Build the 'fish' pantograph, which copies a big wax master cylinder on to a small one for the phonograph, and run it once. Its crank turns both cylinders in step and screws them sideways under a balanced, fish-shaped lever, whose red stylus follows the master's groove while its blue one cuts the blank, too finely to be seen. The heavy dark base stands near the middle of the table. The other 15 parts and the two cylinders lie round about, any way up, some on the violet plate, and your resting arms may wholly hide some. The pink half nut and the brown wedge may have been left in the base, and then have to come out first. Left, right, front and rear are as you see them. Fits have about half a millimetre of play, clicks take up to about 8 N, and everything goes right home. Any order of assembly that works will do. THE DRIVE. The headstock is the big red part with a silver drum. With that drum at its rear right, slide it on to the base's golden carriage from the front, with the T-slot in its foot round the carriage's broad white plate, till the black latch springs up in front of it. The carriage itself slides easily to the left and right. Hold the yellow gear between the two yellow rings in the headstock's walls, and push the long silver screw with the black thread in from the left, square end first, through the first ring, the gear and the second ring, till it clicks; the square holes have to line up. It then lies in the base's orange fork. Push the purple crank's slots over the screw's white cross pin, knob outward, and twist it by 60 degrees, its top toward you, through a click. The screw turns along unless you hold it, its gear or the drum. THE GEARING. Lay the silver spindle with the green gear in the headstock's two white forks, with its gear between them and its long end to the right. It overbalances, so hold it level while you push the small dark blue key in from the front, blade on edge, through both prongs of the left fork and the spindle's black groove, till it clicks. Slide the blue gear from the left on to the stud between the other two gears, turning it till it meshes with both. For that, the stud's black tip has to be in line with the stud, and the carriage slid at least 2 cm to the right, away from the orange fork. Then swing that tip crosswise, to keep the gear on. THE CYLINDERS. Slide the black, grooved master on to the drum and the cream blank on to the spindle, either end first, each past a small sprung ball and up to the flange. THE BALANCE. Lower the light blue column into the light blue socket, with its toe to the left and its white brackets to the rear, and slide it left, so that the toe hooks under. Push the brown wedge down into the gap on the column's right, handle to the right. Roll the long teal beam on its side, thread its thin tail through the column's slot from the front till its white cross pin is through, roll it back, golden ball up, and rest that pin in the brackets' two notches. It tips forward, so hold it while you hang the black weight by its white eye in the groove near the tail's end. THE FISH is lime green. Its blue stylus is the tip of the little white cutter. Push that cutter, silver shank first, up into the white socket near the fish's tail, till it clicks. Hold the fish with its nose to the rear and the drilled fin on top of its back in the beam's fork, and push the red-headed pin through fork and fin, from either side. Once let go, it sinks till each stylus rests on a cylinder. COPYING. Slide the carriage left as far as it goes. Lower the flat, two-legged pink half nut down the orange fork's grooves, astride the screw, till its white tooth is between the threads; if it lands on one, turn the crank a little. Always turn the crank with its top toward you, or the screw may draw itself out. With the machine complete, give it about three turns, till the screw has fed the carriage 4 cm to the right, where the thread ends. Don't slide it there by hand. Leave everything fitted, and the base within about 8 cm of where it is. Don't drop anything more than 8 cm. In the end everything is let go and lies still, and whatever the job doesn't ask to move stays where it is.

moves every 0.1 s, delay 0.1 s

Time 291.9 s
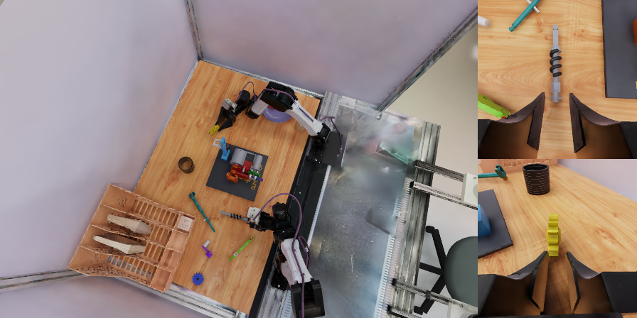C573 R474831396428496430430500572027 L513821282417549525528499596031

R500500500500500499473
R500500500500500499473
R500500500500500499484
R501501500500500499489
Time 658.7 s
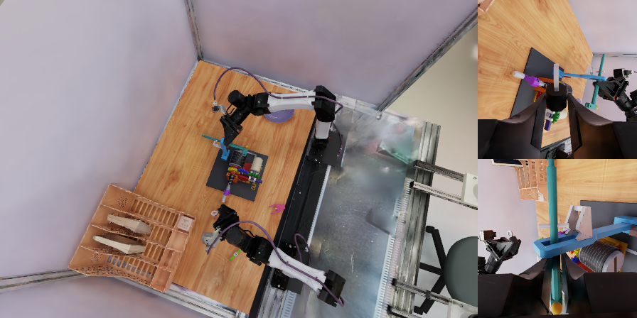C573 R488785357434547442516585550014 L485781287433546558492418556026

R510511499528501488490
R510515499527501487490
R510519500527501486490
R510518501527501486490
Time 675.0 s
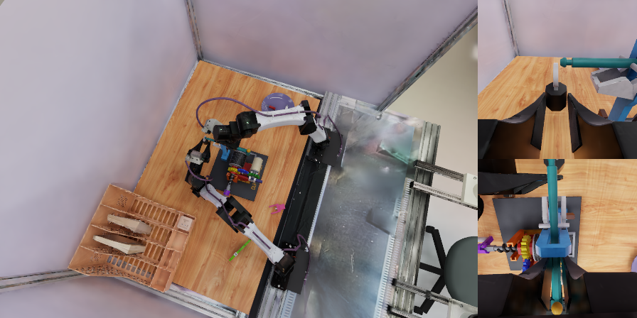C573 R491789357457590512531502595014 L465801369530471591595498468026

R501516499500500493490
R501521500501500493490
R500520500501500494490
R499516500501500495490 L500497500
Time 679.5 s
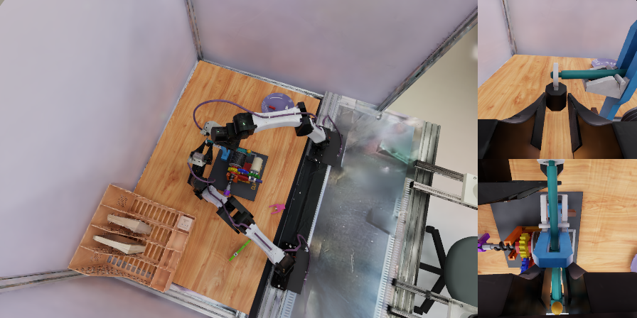C573 R492792357463592511530500595014 L468801366529472591595496469026

L502500501
L502500501
hold
hold
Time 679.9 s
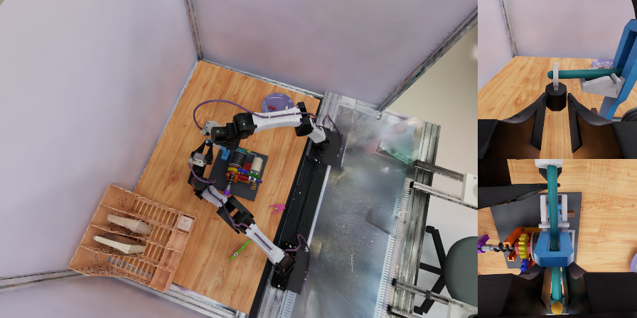C573 R492792357463592512530500595014 L469800366530471591595498469026

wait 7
L501502502
L501503502
L501504502
L500504503
L500504503
L500504502
L500504502500500499514
L498504501500500500512
L497503500500499500511
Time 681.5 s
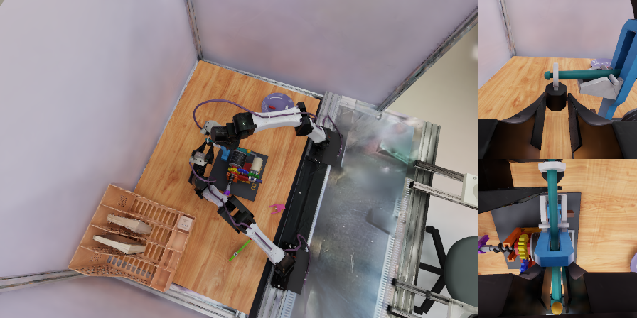C573 R492792357463592512531500595014 L470800367530471591595498468031

L496504500
L497505499
L497505499
L494502492
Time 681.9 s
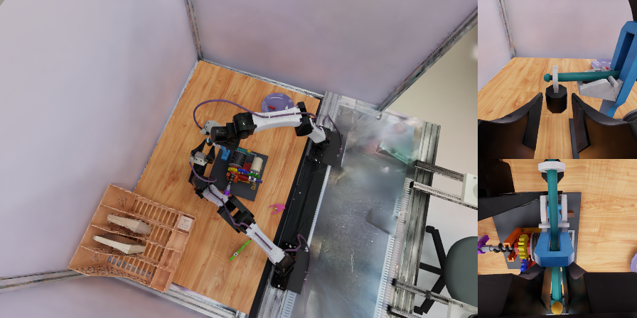C573 R492792357463592512531500595014 L470800367530471591595499468037

L492499486
L493499485
L494498482
L494497480
L496495480498501498500
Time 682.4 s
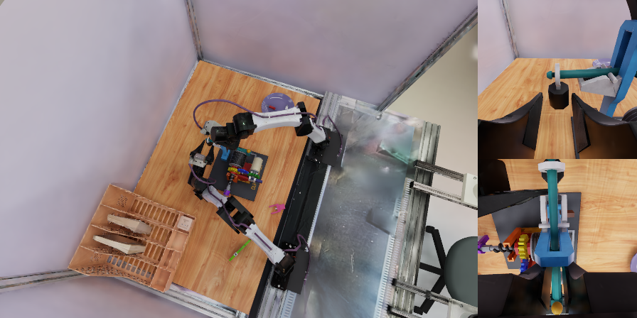C573 R492792357463592512531500595014 L468800366529470591595500469037

L498491482
L500489483
L501490484499503499500
L501492484498503498500
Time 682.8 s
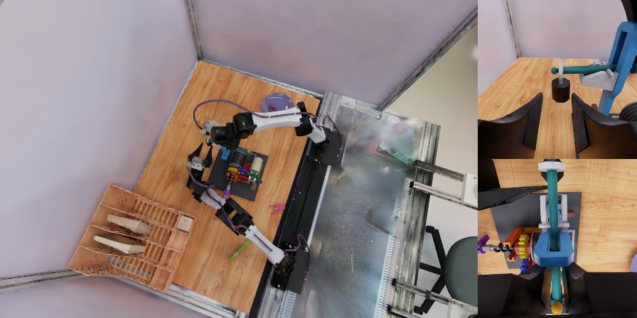C573 R492792357463592512531500595014 L466799362528470591595500470037

L500494483498503498500
L500496486497502498500
L502496488497502499500
L503497491497502499500
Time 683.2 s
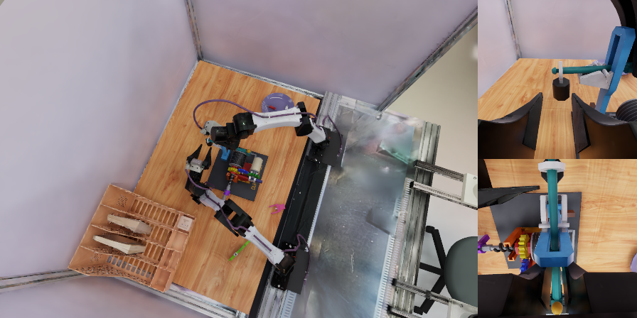C573 R492792357463592512531500595014 L466798360529469591595500470037

L503497493498502499500
L503498493498502499500
L503498493498502499500
L502498493498502499500
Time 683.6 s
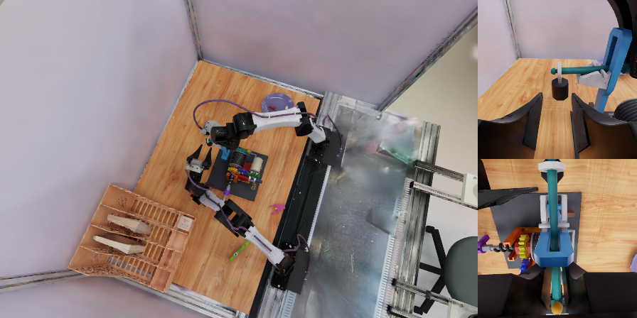C573 R492792357463592512531500595014 L466798359529470591595499469037

L501497495
L500498497
hold
L501503501
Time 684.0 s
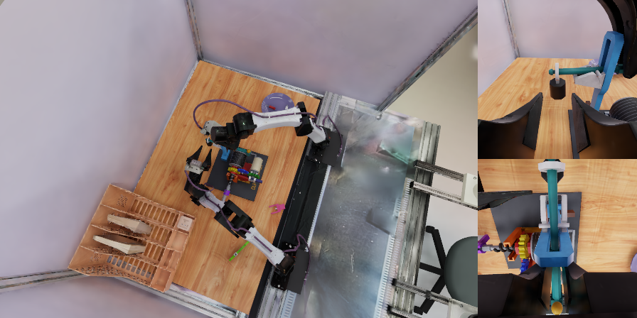C573 R492792357463592512531500595014 L466796358530471591595499468037

L500503501
L500503501
L500503501
L500502501
L500502501
L499502501
L499502501
L499502500
L500508505499500500509
L501514509498500501509
L500514509498500501508
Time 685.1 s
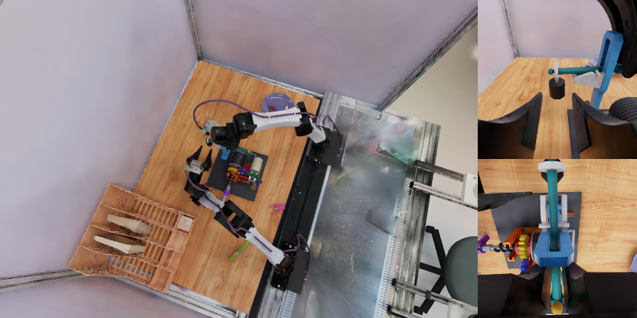C573 R492792357463592512531500595014 L466796358530471591595499468042

L501515513
L503515516
L504514516
L504515517
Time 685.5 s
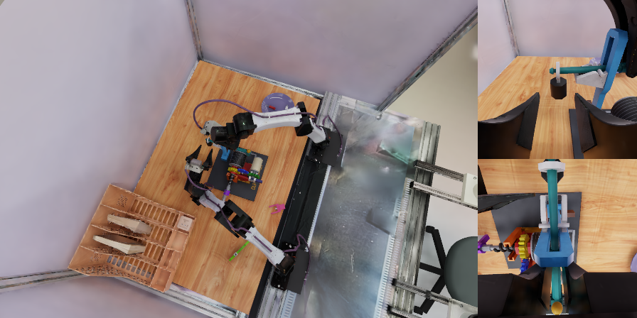C573 R492792357463592512531500595014 L466797359531472591595499468046

L503515516
L501515516
L501513517
L501512517
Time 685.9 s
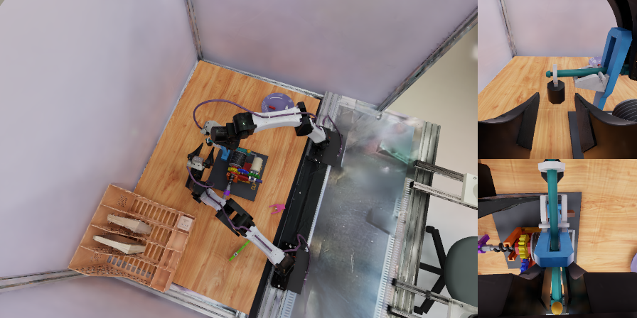C573 R492792357463592512531500595014 L468798362532473591594500467046

L501512517
L499512515
L498513512
L497513510
